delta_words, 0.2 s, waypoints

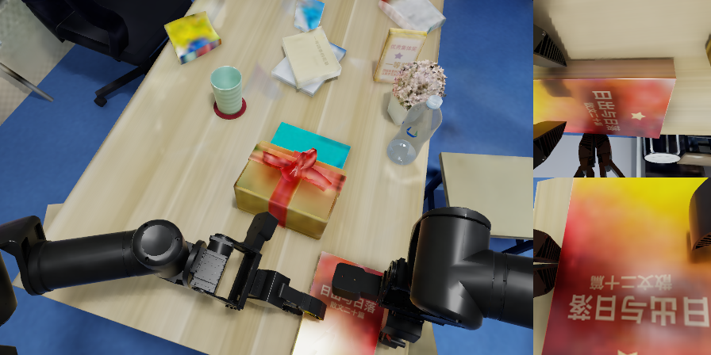R 233 730 33, 2 96 -28, 35 26 90, 0. L 88 711 78, 75 61 -25, 57 -79 -20, 58. Camera 750, 0 89 46, 100 0 0

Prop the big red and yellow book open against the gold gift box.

R left 5 down 1 away 1 tipaway 0 L right 3 down 1 near 2 tipaway 0 close 1
